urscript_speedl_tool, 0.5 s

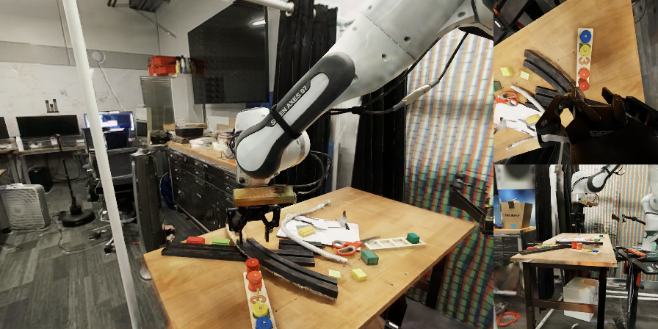R 13 357 580, 0 100 0, -99 1 -14, 63. Camera 508, 0 24 97, 100 2 0

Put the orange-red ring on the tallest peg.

speedl(in_tool([-0.001, 0.000, 0.000, 0.00, 0.00, 0.00]), a=5)
rq_move(63)
